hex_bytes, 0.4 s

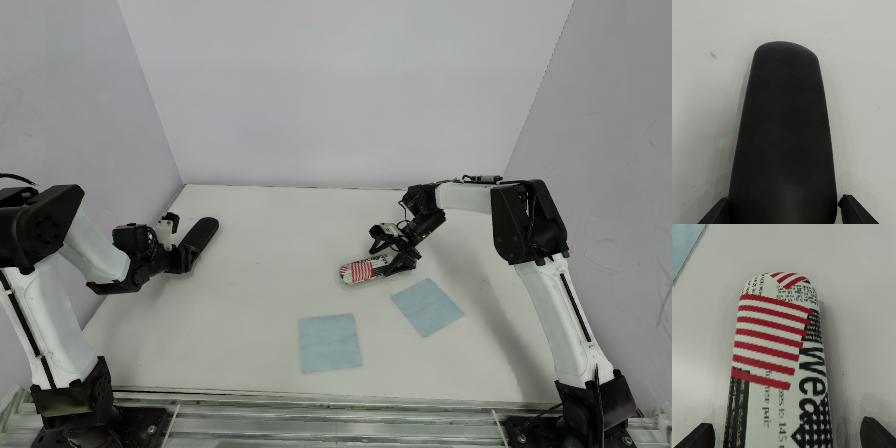R 125 625 579, -70 67 -26, -33 2 95, 77. L -402 626 611, 16 53 83, 99 -5 -16, 59. Camera 656, 1 65 76, 100 -1 0

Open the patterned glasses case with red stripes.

8007FC80A8008008002DE9228035878018037FD643
